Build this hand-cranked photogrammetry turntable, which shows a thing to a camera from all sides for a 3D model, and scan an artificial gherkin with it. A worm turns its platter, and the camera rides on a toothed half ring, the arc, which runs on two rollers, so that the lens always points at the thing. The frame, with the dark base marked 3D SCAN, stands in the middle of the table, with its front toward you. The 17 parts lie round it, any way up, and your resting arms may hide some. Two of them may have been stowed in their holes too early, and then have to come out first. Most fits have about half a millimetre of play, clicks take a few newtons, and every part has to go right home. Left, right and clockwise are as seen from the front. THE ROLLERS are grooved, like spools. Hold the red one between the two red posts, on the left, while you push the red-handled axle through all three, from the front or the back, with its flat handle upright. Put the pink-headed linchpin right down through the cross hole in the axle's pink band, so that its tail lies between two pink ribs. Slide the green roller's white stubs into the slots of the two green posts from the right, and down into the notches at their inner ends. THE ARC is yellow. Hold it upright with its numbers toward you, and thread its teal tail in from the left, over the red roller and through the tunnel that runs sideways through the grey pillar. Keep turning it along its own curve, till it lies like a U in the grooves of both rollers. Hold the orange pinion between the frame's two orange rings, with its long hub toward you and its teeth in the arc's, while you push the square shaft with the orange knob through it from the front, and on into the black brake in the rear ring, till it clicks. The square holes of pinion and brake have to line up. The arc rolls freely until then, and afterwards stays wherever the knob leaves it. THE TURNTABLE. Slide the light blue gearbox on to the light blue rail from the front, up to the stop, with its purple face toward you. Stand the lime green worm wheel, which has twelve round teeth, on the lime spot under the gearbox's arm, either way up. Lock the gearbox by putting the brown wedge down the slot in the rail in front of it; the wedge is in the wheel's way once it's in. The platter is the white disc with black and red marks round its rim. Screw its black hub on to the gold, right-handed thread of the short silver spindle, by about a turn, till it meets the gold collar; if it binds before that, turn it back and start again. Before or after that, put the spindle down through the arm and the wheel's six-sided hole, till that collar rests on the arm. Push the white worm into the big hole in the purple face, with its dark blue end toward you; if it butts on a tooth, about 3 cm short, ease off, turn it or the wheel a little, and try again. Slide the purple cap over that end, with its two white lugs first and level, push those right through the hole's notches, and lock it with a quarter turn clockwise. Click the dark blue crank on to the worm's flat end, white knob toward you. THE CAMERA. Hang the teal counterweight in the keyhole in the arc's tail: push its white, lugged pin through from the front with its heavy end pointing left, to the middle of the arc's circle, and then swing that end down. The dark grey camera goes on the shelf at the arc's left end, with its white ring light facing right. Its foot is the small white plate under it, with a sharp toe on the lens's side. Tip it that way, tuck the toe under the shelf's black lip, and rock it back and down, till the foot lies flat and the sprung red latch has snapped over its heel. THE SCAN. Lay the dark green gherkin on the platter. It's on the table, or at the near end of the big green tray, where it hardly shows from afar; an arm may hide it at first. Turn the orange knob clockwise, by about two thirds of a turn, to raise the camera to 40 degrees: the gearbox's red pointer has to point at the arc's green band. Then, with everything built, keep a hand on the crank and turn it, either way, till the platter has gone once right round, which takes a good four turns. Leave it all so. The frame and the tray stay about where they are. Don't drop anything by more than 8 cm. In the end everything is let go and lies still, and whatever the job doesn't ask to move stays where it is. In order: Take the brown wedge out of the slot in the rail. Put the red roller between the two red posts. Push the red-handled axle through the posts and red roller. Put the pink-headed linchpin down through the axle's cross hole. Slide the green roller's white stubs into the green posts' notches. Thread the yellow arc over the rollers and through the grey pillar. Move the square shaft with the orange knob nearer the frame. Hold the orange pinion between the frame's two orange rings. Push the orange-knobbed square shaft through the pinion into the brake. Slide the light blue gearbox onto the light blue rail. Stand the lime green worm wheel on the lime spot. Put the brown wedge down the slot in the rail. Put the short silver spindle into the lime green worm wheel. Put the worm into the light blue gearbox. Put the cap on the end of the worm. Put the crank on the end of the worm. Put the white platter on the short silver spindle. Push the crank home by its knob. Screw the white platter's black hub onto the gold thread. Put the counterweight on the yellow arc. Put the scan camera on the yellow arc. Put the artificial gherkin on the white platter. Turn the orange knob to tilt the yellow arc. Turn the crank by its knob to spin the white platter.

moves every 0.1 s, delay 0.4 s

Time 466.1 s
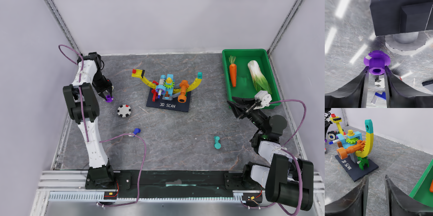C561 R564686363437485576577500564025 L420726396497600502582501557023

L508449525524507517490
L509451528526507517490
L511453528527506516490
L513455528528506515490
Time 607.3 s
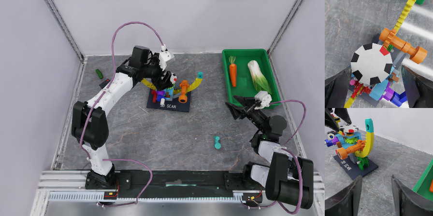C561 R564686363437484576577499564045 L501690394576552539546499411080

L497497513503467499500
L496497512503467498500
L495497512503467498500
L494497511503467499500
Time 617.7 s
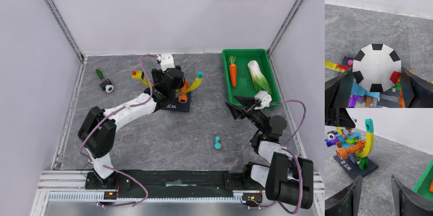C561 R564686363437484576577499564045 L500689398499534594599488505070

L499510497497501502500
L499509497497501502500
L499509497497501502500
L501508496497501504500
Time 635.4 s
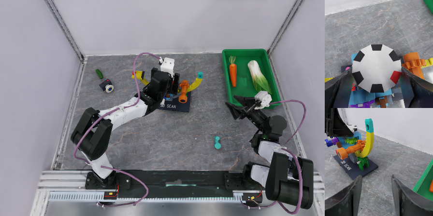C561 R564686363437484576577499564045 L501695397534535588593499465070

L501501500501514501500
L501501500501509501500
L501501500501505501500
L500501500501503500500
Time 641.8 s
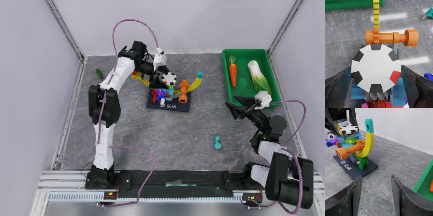C561 R564686363437484576577499564045 L502696396593534486486499401080

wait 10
L500494499
L500488499
L501483498
L502483496498499502500
L501490495497494508500
L501495494496488513500
L499495495497483515500
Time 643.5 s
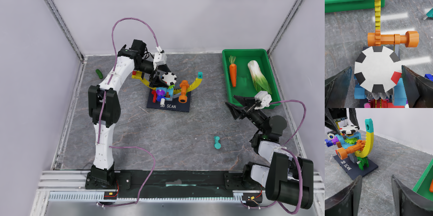C561 R564686363437484576577499564045 L502692397593534487486502401080

L502490496500480515500
L503488500501477510500
L502492504501473506500
L501496507500471503500
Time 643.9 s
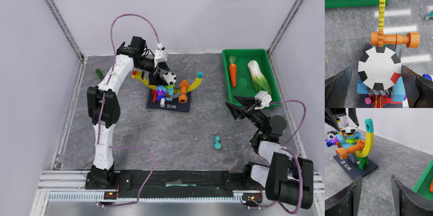C561 R564686363437484576577499564045 L501692396590542493494498400080

L501496509500470500500
L504493511502470499500
L503490511503469498500
L503488511504469498500
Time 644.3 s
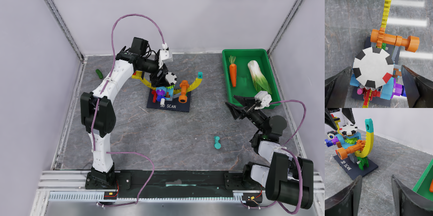C561 R564686363437484576577499564045 L501690394585552511515498401080

L502488511504469497500
L501489512504468497500
L499490512504468497500
L498491511504467497500
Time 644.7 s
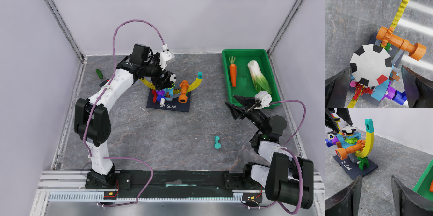C561 R564686363437484576577499564045 L501690394578554532540497408080

L498491510504467497500
L497491510505467497500
L496490510505467497500
L494491509505467497500
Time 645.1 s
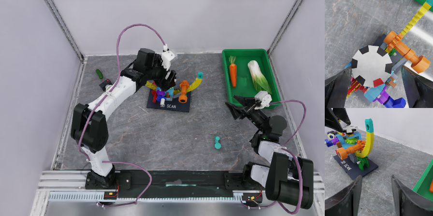C561 R564686363437484576577499564045 L502690395566555552562499422080

L493491508505466497500
L492492508505466497500
L492493507505466497500
L492495508504466497500
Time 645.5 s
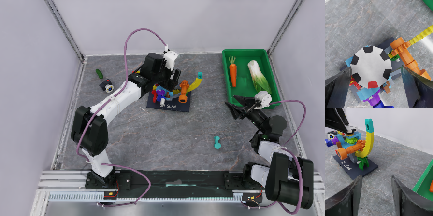C561 R564686363437484576577499564045 L503690395549555567580500441080

L492496508504466497500
L493500508503474498500
L493505506502482500500
L493506504501488501500
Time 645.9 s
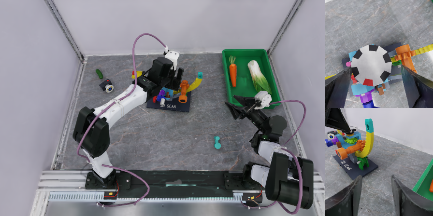C561 R564686363437484576577499564045 L502689395530553579593501464080

L495504504501492500500
L498503504501494500500
L500503503501496500500
L501503503501497500500
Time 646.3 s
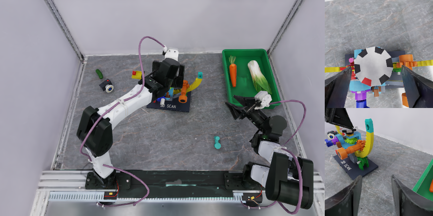C561 R564686363437484576577499564045 L501688396516551584598500482080

L501502502
hold
L501498501
L501497501
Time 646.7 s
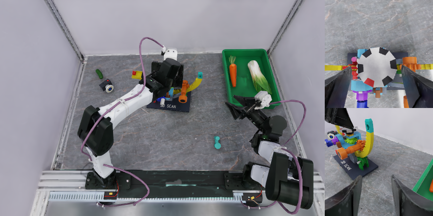C561 R564686363437484576577499564045 L500689397512551585599501486080

L502498501
L502498501
L502498501
L501498501
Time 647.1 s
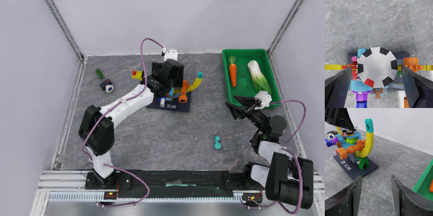C561 R564686363437484576577499564045 L500689397511551585599501487080

L501498500
hold
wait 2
L500503500500495500500
L499505501500490500500
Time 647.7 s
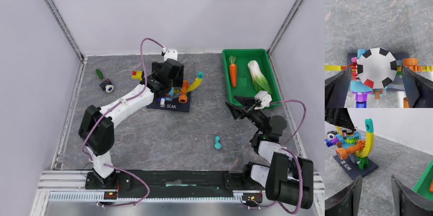C561 R564686363437484576577499564045 L500689397511551585599501487080

L499508501500490500500
L497512500499493501500
L493515499498495502500
L492515499499496502500
L493517499498497502500
L493520498498498502500
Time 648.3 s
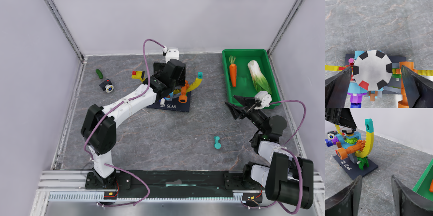C561 R564686363437484576577499564045 L502689398507549587600499492080

L494518498498498502500
L494517498498498503500
L494513499498498502500
L494513498498498503500
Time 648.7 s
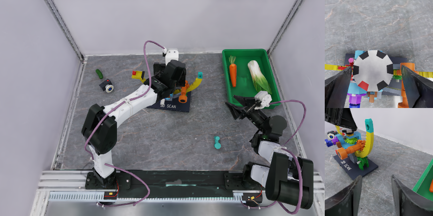C561 R564686363437484576577499564045 L502690398506548587600498494080

L494514498498498503500
L494513498498498503500
L495513498498499502500
L496512498497499502500
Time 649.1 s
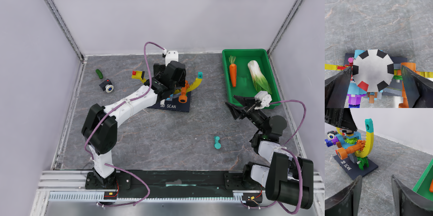C561 R564686363437484576577499564045 L502690398506548587600498494080

L497511497497500502500
L497511496496501502500
L498511496496501502500
L498511496496501502500
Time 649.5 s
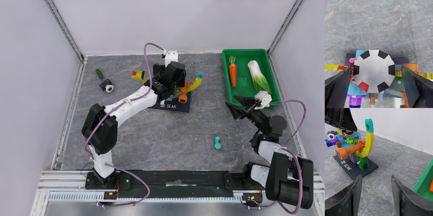C561 R564686363437484576577499564045 L501691399504547588600499496080

L499510496496501502500
L499510496496501502495
L499510496496501502495
L499510496496501502493
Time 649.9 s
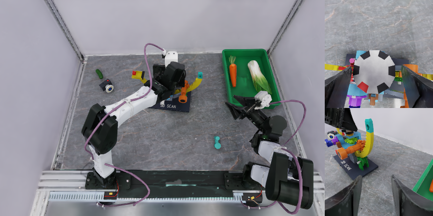C561 R564686363437484576577499564045 L501691399504547588600499496080

L500510496496501502493
L500510496496501502493
L501509496496502501493
L502509496496502501493
L502509496496502501495
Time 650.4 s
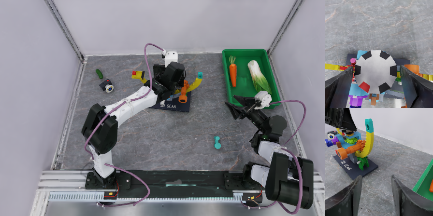C561 R564686363437484576577499564045 L500691399503547588600500497072

L503509496496503501495
L502509496496502501506
L502509496496502501500
L502509496496502501500
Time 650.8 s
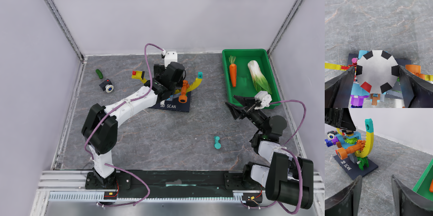C561 R564686363437484576577499564045 L500691399502547588600500498070

L501509496496502501500
L501509496496502501500
L502509496496502501500
L502509496496502501500
L502509496496502501500
L500507497496502501500
L498505497496502501500
L498504497496503501500
L500501496496504501500
L500501495496504501514
L500502495496504501512
L500502495496504501510
L497501496496502502500
L497501496496502502500
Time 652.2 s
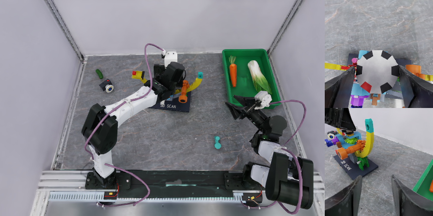C561 R564686363437484576577499564045 L500691399502547588600500497071

L496501496496502502500
L497501497496502502500
L497501497496502502500
L497501497496502502500
L497501497497502502500
L497501497497502502500
L497501497497502502500
L496501497496502502500
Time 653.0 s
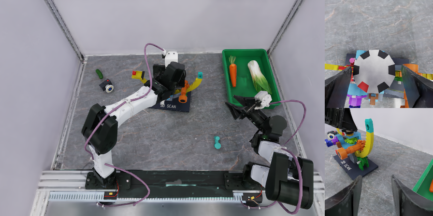C561 R564686363437484576577499564045 L501691399504547588600499496080

L496501496496502502500
L499499497497502502500
L501496497499501501500
L500494499498501499500
L498493500498500498500
L495493499494501494500
L494494498491502489500
L494494498492502490500
L494495498494502492500
L498488500499501494500
L502479504504501494500
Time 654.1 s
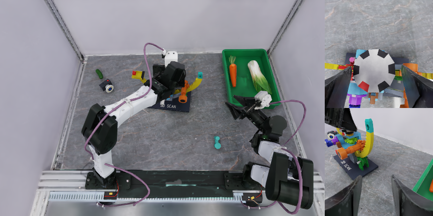C561 R564686363437484576577499564045 L501691398506549587600496496080

L502474507506500494500
L502473508507500495500
L501473508507499495500
L501473508507499495500
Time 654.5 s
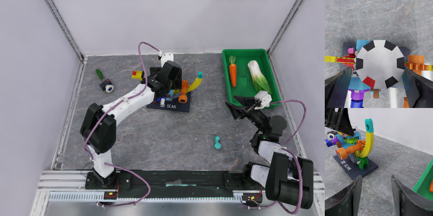C561 R564686363437484576577499564045 L499696396508559580600493495080

L502474508507499495500
L502475507507500496500
L502481505505500497500
L501491502
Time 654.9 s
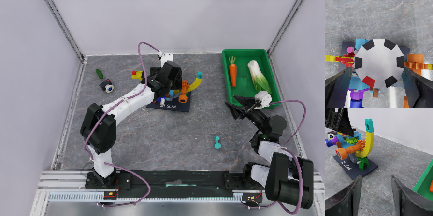C561 R564686363437484576577499564045 L499696396509559580600493495080

hold
L499505500
L499506499
L499506499
